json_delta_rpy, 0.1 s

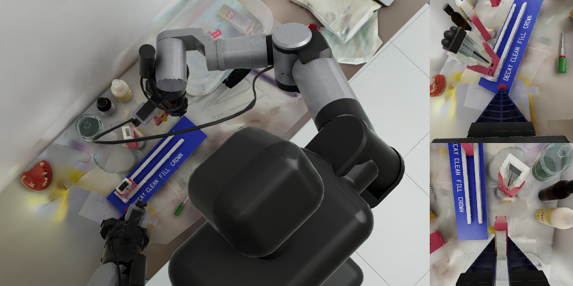R 406 -83 67, -2 26 -96, 100 8 0, 18. L 274 170 28, 51 -44 -74, -84 -45 -31, 0. Camera 55 67 1439, 14 -13 -98, -69 -72 0

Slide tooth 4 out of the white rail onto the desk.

{"right": {"position": {"x": 4.3, "y": 2.3, "z": -4.9}, "grip": 0.12}}
